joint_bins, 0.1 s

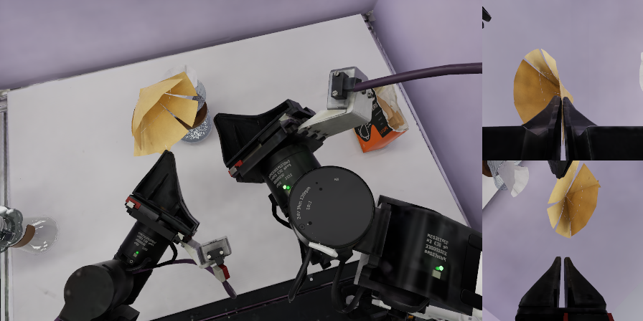R joints 54 79 93 -28 43 60, 307 -30 438, 97 19 -15, -1 65 76, 3. L joints -42 63 38 33 4 96, 306 62 349, 69 -71 13, 18 -1 -98, 0. Camera 138 -3 781, 31 -8 -95, -25 -97 0

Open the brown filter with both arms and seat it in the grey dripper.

128 129 128 129 128 128 9 127 129 130 126 128 130 0
